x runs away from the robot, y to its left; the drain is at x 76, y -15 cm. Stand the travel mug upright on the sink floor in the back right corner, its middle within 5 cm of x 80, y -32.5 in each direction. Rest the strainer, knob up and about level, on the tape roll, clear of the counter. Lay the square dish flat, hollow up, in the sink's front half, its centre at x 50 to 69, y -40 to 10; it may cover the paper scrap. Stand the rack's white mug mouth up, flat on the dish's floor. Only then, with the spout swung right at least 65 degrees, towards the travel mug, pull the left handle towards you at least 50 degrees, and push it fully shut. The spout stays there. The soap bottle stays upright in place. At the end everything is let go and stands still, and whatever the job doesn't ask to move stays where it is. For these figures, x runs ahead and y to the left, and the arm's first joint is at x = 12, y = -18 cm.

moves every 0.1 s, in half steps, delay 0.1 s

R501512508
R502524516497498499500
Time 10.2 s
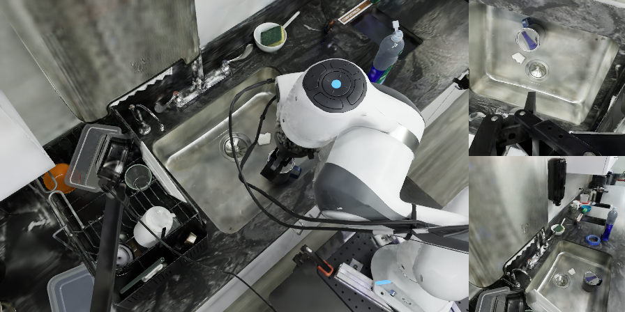C563 R527674340497597526442520421085e637612271

R503560539494496496488
R505592562492492495488
R508624586489490493479
R509642601487488492489
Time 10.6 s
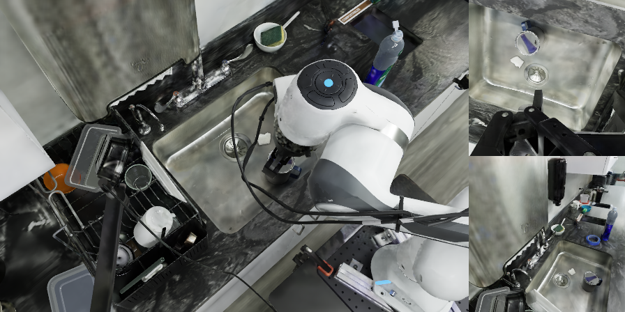C563 R528684346499598522444518419072e634610275

R511652607486486490478
R513656606486484490487
R517658600485484488477
R519658595485484488486
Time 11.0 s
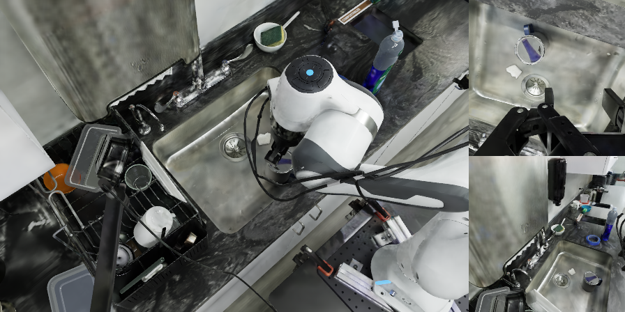C563 R530707360503599514449513415049e623606285

R525656587488484490485
R532656582488484490492
R539658573486484490500
R545658567486484490500
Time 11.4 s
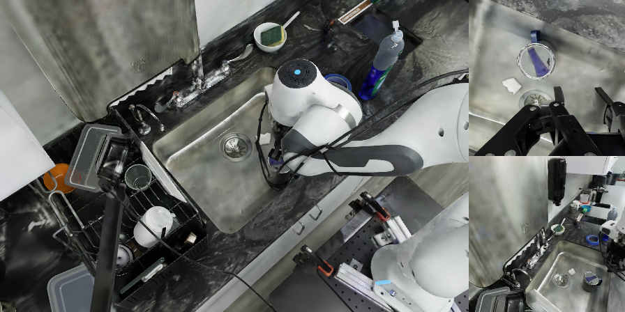C563 R535727370507599508454510412034e611604299

R553660559486484490500
R558660556486484490500
R558652549488484490500
R555644546488486491500
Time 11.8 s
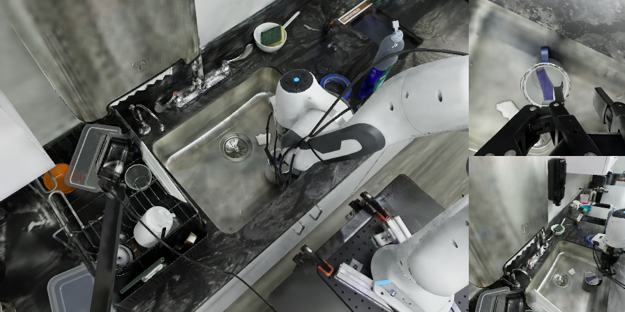C563 R543751377512599500460505409034e599607315

R543620544491488493500
R533602544492488495500
R520572537494490496500
R510550535497492499500
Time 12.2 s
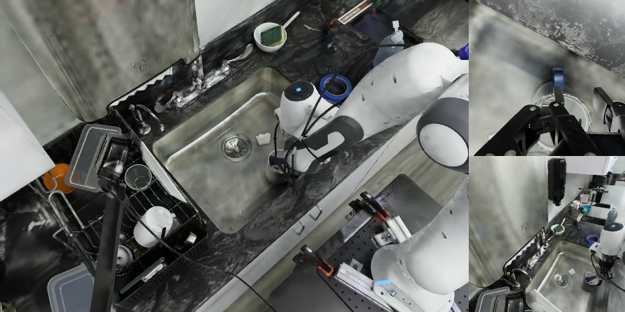C563 R552770380516598494464500407034e590613330

R501526527500494500500
R500510523503494501500
R499500520
R498496518
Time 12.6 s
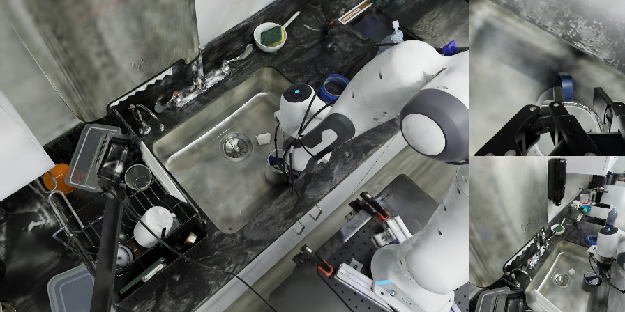C563 R552774382517598493465499406034e587616334

R500496517
R500496517
R501496515
R502498510
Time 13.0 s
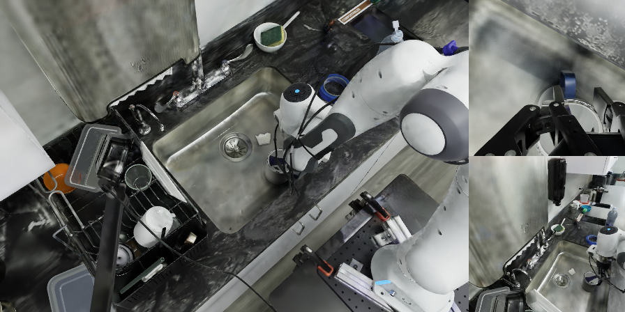C563 R552774383516598494467500406034e587616334

R501500504
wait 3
R499506498499502498500
R499510496499504498500
R500522494499508498500
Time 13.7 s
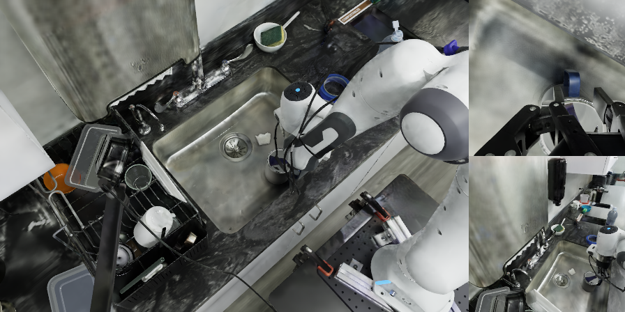C563 R552774384516599495467500406034e587616334

R499532492500510500500
R502544493500510500500
R504552492500510500500
R506552494499508498500
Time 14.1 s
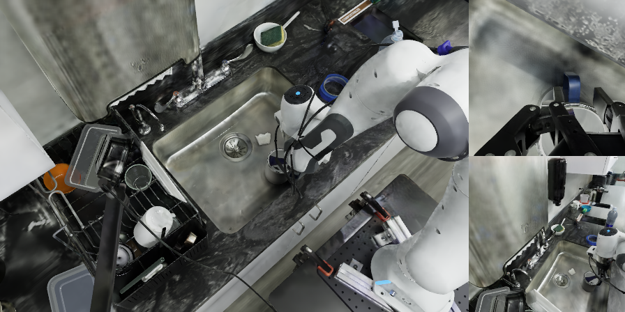C563 R553778383516599494466500406034e585618337

R506550494499508498500
R505540496499506498500
R501534497502506499500
R500524500502506499500
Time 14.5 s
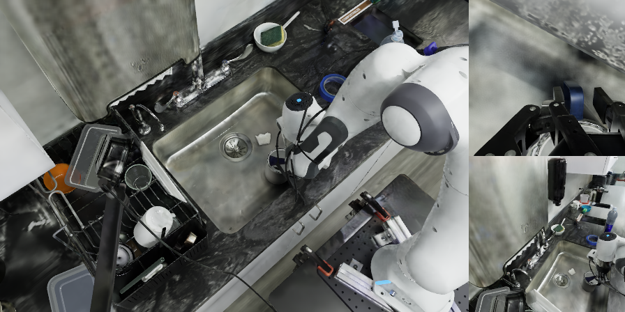C563 R555785382516598493465499406034e583622341

R498516501502506499500
R498510501501506497500
R496504501
R496502501
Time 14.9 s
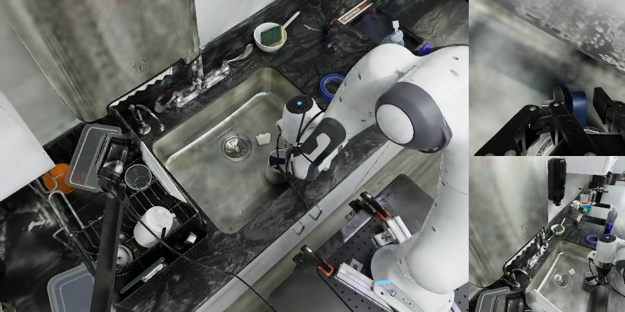C563 R555787382516599493465499406034e582623342

R496502499
hold
hold
R499502496501502497466
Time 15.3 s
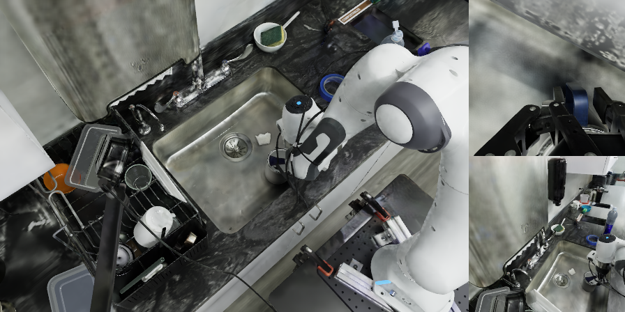C563 R555787382516599493463500407034e582623342

R499500498500500500466
R499500498500500500470
R502498499500500500480
R502498499500500500485
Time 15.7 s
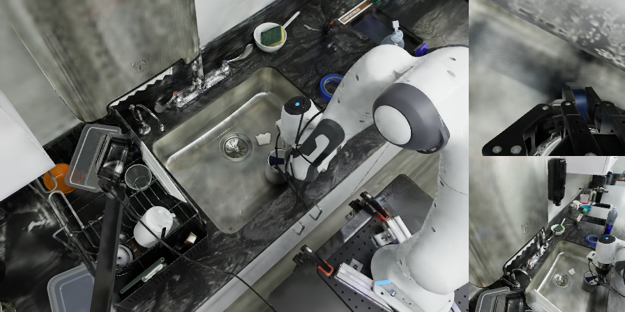C563 R554787382516598493463500407015e581623342

R502498499500500500485
R502498499500500500485
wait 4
R498494501
R496490501
R489470506
R482450509
R474438535500506500490
R465428557500512500490
R461440597501524502490
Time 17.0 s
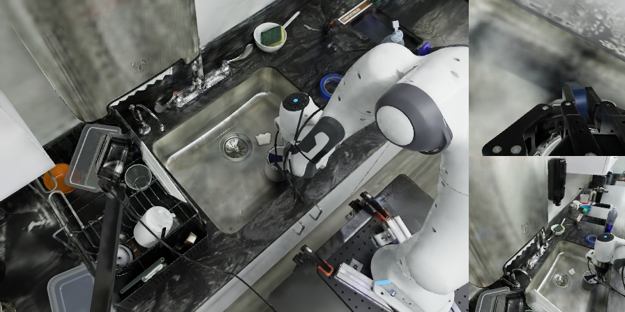C563 R553784385517598494462501407015e582623342

R459456628499532503490
R461476650499538503490
R462494660497540503490
R457508664497542503490
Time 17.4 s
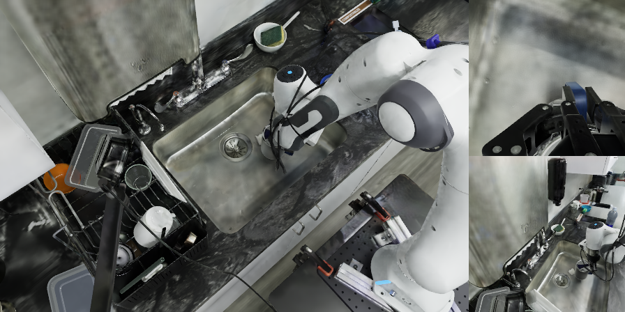C563 R549776405516598493447503415015e583625345

R453516664495542504490
R451518654495540504490
R450518645495536504490
R457526616495528504490
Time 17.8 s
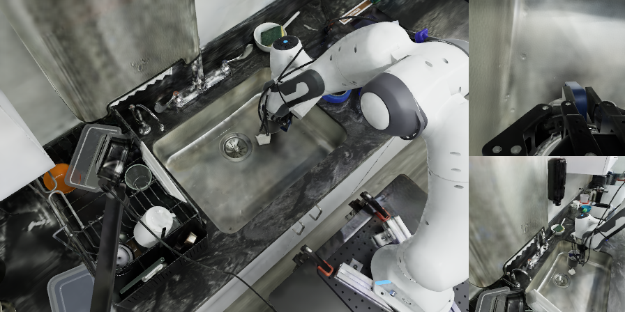C563 R545777427515598490432503427015e580635354

R462534588495522504490
R468544554495514504490
R475548530495510504490
R479542514496506506490
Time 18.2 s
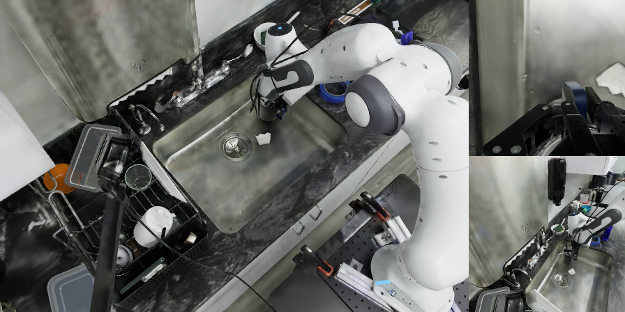C563 R542782437514598489427503432015e578644360

R484532508496506506490
R483518506496504506490
R484510508498504507490
R485506505498504507490
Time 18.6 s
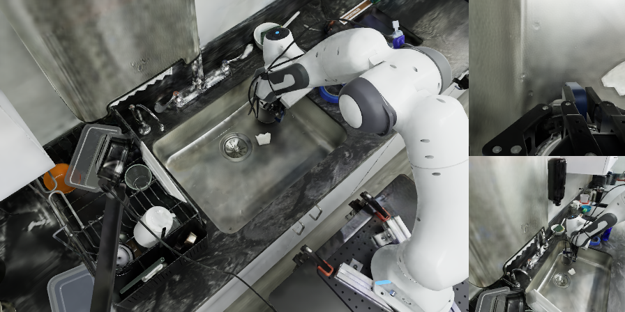C563 R542786437515598488426503433015e577648362

R486506503498504507490
R486506503498504507490
R486506503498504507490
R486506503498504507490
R486506503498504507490
R489504504498502505490
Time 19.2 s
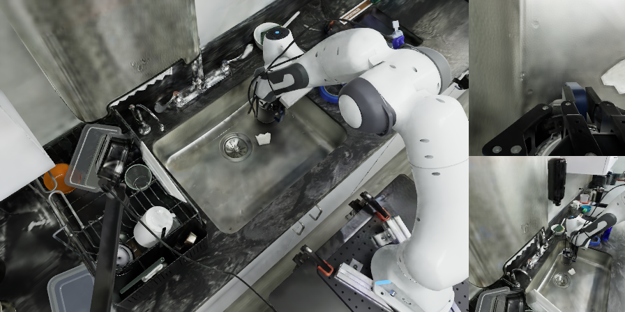C563 R542786438514598488426502433015e577648362

R491504503
R492504503
R496502499
hold
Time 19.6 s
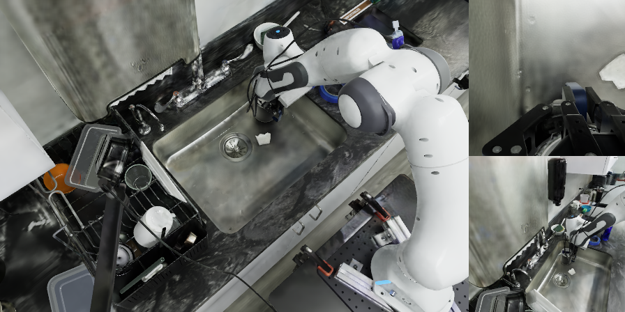C563 R540787438512598487425501434015e577649363

hold
hold
hold
R501500497498500501521
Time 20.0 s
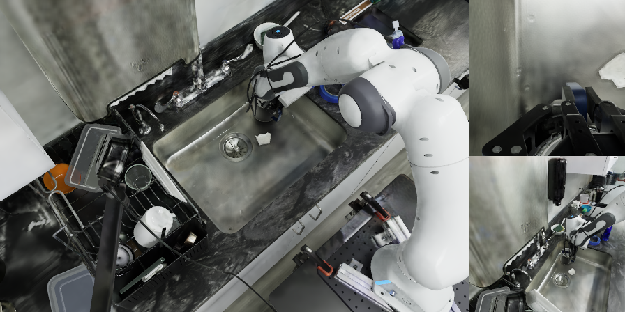C563 R540787438512598487425500434015e577649363

R501500497498500501521
R501500497498500501521
R503500497499500498512
hold
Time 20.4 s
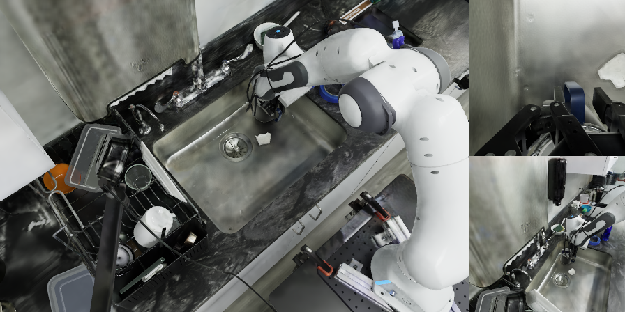C563 R540787438511598487425500434037e577649363

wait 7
R503490501
R503480501
R503448501
R504418501
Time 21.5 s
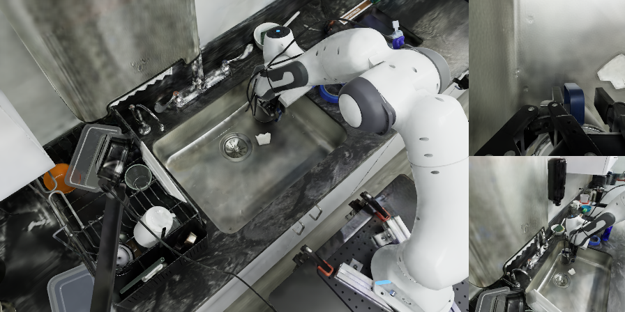C563 R540786438512598486425500434037e577649363

R476410481
R450412461
R416456432508504504500
R394500411516510509500
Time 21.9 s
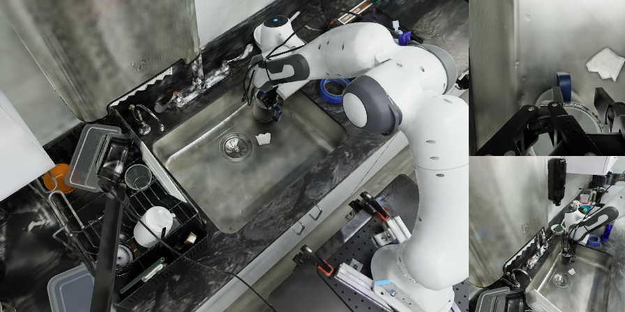C563 R533775437511599487425500433037e576644359

R389552399530520519500
R396584399544528529500
R412592404548532534495
R428588411548534534495
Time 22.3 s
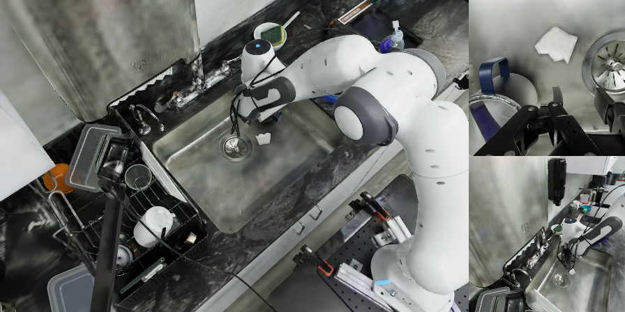C563 R513785425499600504419502441035e569644353

R448572432542530529500
R456558450539526524500
R472538470530520519500
R481522483523516515500
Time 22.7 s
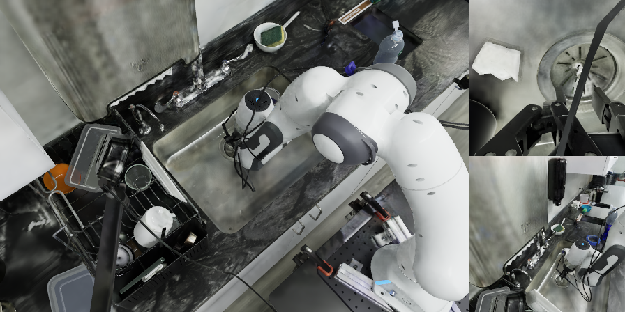C563 R504797414488596524413501451032e559648347

R494506496514510510500
R503496503508508505500
R511490507506506504500
R510490505504506505500
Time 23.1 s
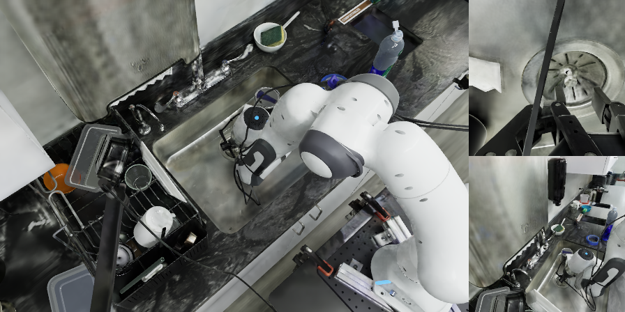C563 R503799414486595529411501454032e554651344

R507490502504504505500
R506492498503504503500
R507494495
R506494494
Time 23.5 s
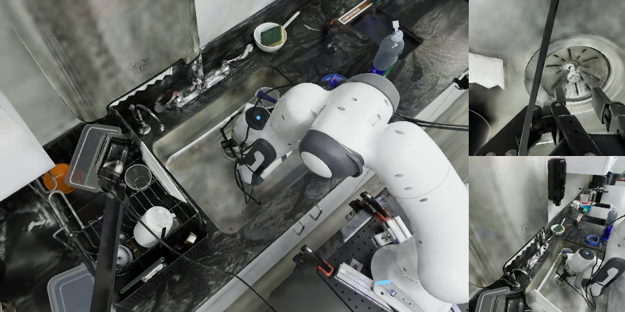C563 R503798415485594530411500455032e554651344

R504494494
R502494495
R501494497
R501494497
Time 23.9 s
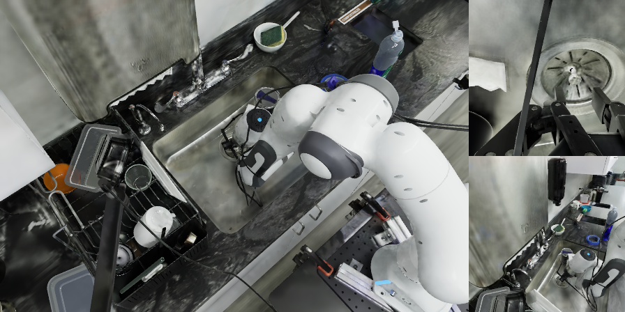C563 R503798414485594531410500456032e554651343

R500494500
R502496499
hold
hold
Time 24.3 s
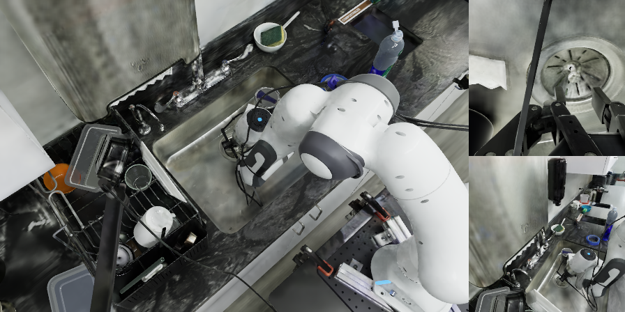C563 R504797414485594531410500456032e554651343

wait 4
R498506501
R496510499
R492524501
R491536503
R489548504
R486556509
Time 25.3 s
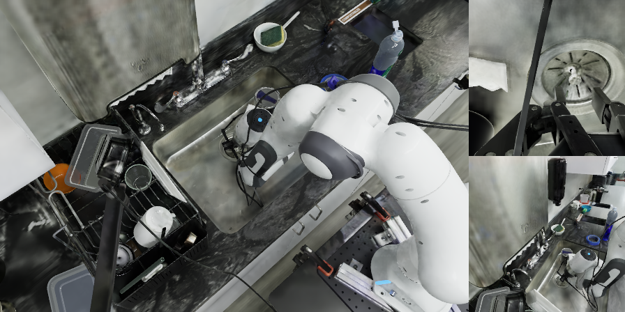C563 R504799413486594530410501456032e554651343

R483556512
R479554514
R479546514
R479538514
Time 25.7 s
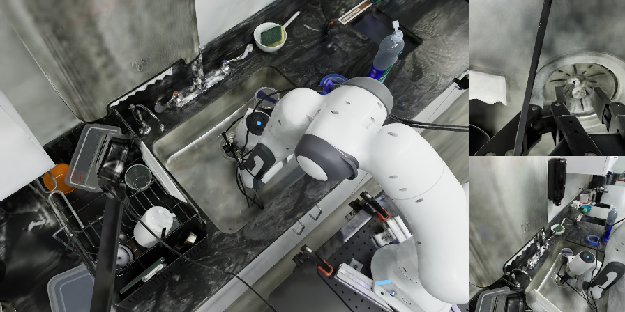C563 R505804413487595530411502455032e553655344

R479530514
R479522514
R481520513
R483518511
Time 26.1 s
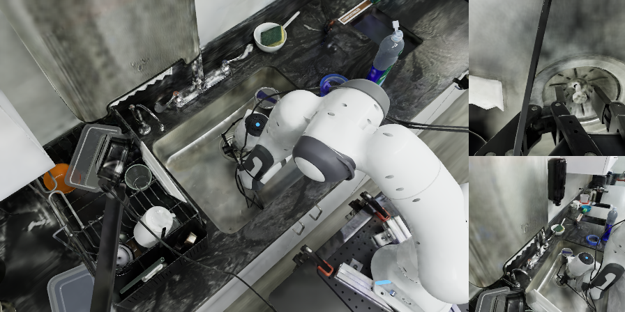C563 R504805414487595530411502455032e552657344

R483520511
R486518509
R490514508501500504469
R495508508501500504469
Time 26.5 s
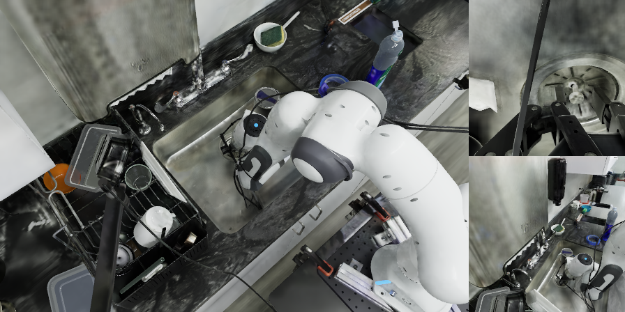C563 R502807414486594530410501456028e552659345

R498502505501500502472
R498498501500498500482
R494498496500498500485
R494498496500498500485
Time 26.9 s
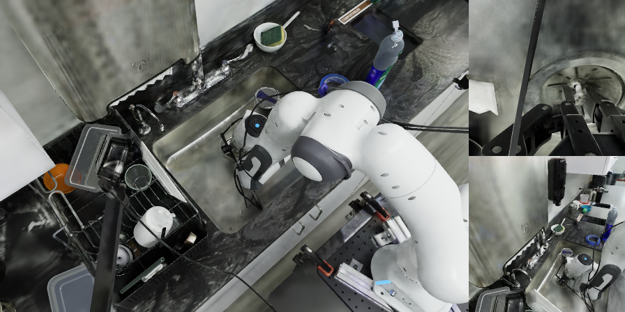C563 R503808415485594531410500456015e552658345

R495498498500498500485
R495498498
R495498498
R495498498
R495498498
R495492498
R495488498
R495466498
R495446498
R504406501500504500490
R514368503500510500490
R552332513500536500490
R588312521499560498490
R631324510494578496490
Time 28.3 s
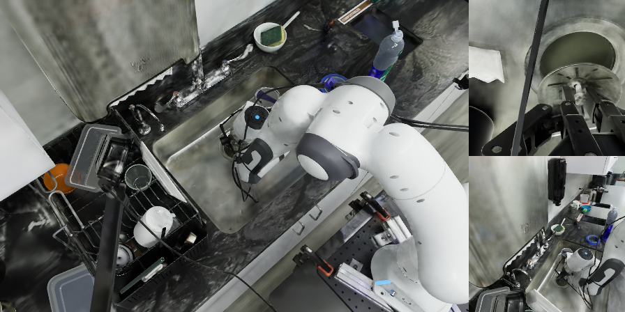C563 R503795420486593534407499463015e553651342

R650340497492586496490
R659364494493586498490
R661382497493586498490
R668400507494584500490
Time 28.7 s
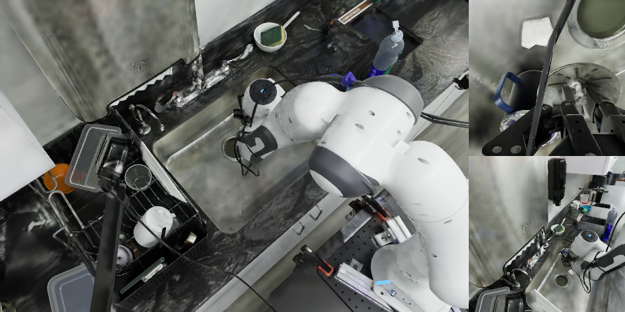C563 R521770427503593537400500506015e556636329

R672412517492584501490
R678424529492584503490
R683432536492584503490
R686444544493584505490
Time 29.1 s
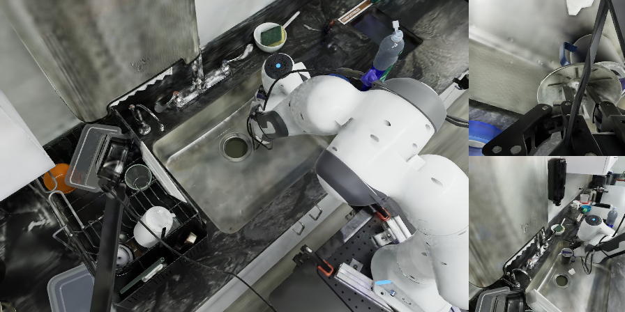C563 R545758436517593533411501545015e558631325

R681452549493582505490
R673458555495578504490
R669464562495576504490
R649478561497568503490
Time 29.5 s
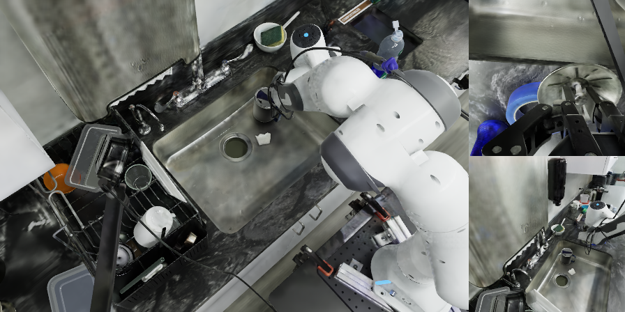C563 R571751446526594524433500574015e562630330

R632490554496560501490
R588512532497542499490
R552530515497528499490
R521534499497516499490
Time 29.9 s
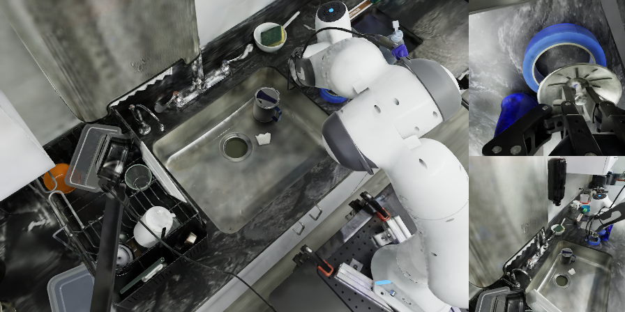C563 R587751454530594518451499587015e563633337

R505534492496512499490
R505520490496510501490
R508508493497508503490
R512500493497508503490
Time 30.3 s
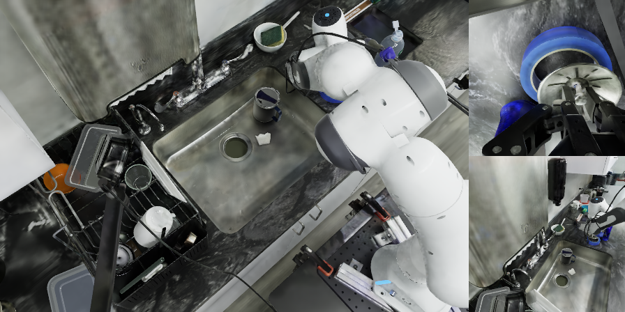C563 R586755453532593517452500588015e561636339

R514496493497508503490
R514496491497508503490
R514498491497508503490
R511498490497506503490
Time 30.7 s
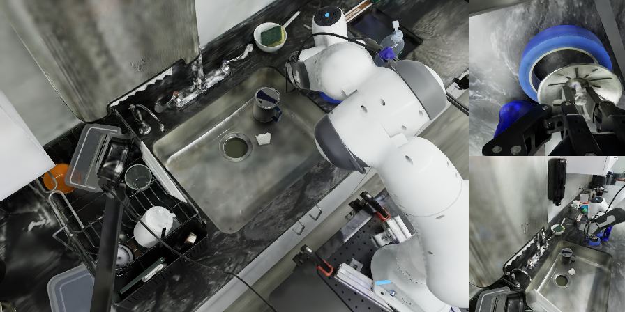C563 R587755454532593516454500589015e561637339

R507496491497504503490
R502496493
R497494492
R494494496
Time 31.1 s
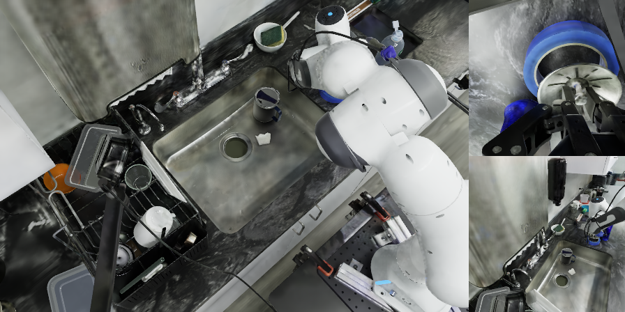C563 R588756453532594515455501589015e562637340

R494494496
R497496497
R499498496
hold
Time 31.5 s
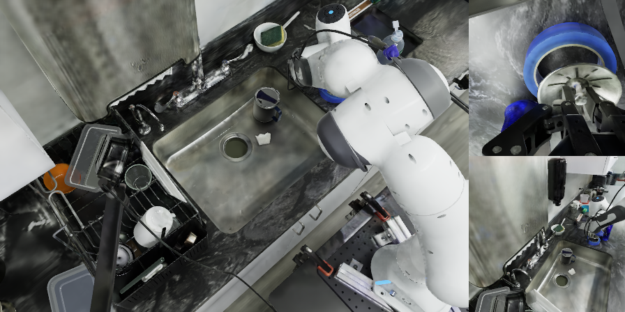C563 R587754453530594515455501590015e563636340

R501502497
R503502497
R503502497
R503502497
R503502497
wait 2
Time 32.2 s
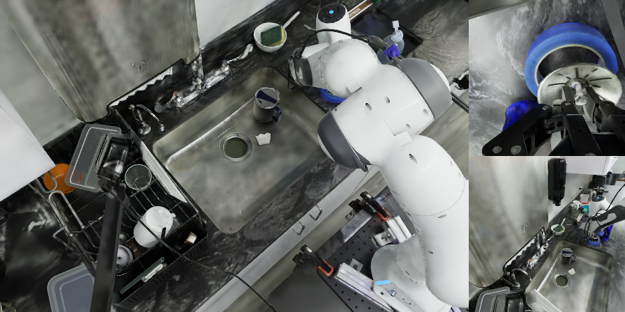C563 R588755453530594514456501590015e563636340

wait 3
R497502497
R495506493
R495516491
R494526494
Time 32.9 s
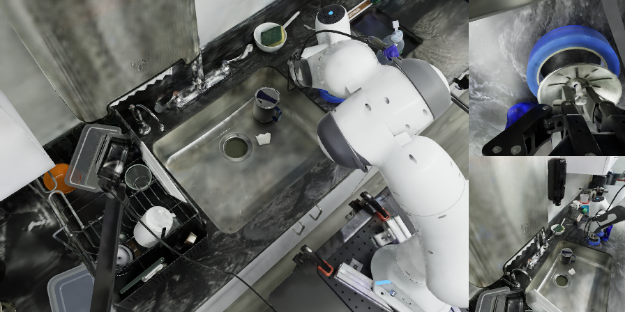C563 R587756451531594514455502589015e562636339

R497530497
R499532503
R505528507
R507524512504504499490
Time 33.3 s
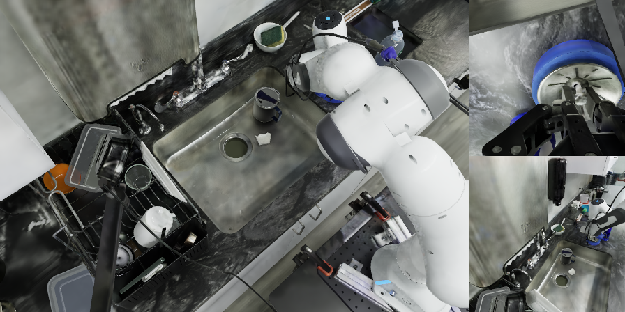C563 R586759449530594513454502589015e562636339

R510518516506504498490
R509514518506504498490
R508514516506504498490
R508512516506504498490
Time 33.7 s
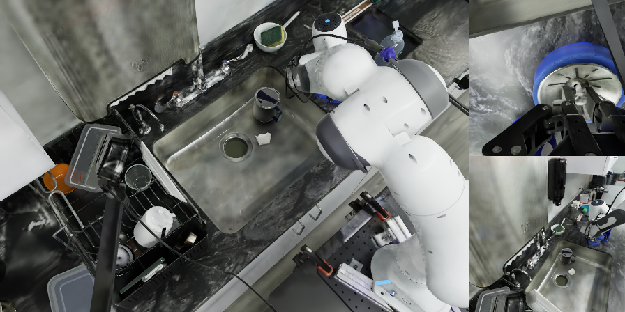C563 R586759449530594513454502589015e562636339

R508512516504504499490
R507512514
R504510511
R499508509
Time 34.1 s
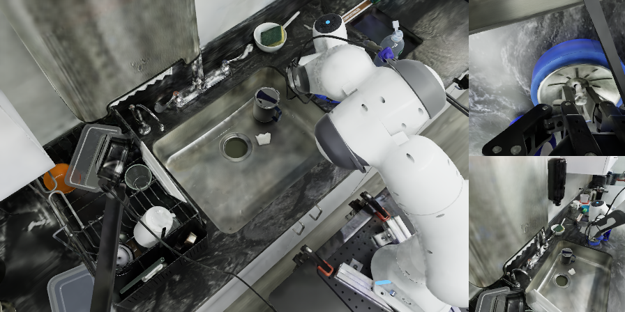C563 R587760450531594515455501589015e561637340

R498506505
R496504501
hold
hold
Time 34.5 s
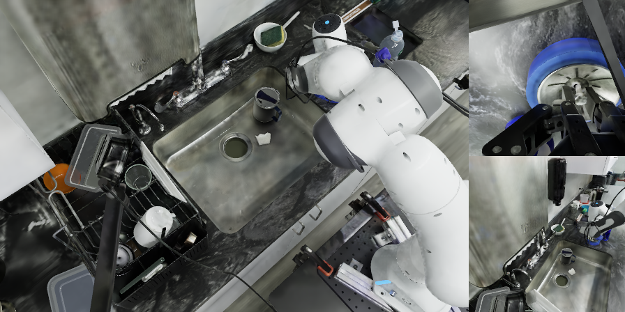C563 R587761451531594515455501589015e561638341

hold
R499502498500500500516
R499502498500500500516
R499502498500500500516
R500498500500500500507
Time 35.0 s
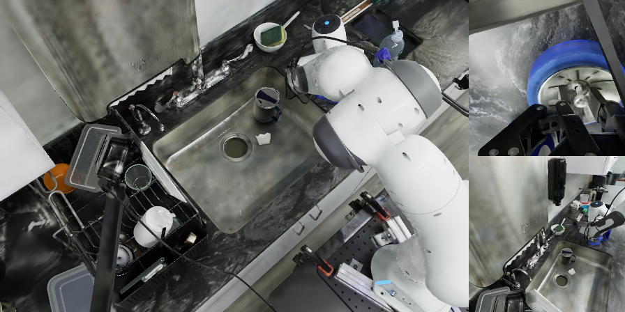C563 R587761451531594515455500590031e561638341

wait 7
R499486498
R499474498
R494442494501496502500
R486408490501492502500
R443402472503468508500
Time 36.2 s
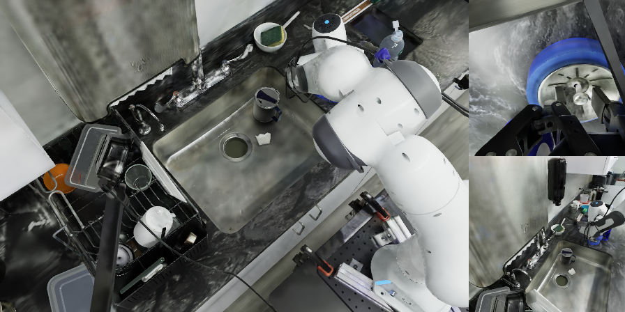C563 R586759452531594516455500589031e561637339

R403408450504446511500
R368430422504424518506
R351446405507410519506
R348456395507406521506
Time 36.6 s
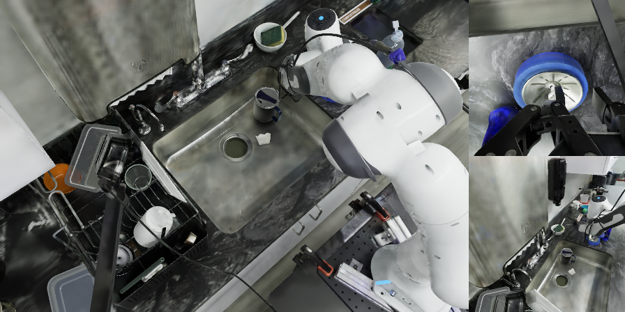C563 R572750449524594525436496577035e564629332

R349458395507404521500
R358452394507408521505
R364444394507412519500
R372436391509418518500
